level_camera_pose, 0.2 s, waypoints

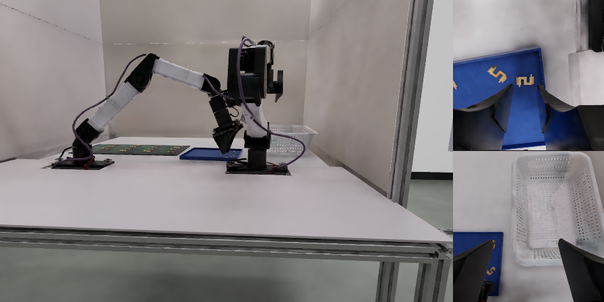R 149 -11 1114, 14 43 89, 99 0 -15, 94. L 0 185 1029, 38 92 -14, -32 -1 -95, 36. Camera 226, 0 18 98, 100 0 0
R537497529514543589599500485094 L500546507538592486468499405036

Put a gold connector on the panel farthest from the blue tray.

R537497529513543589599500485094 L500547507538592487468499405035
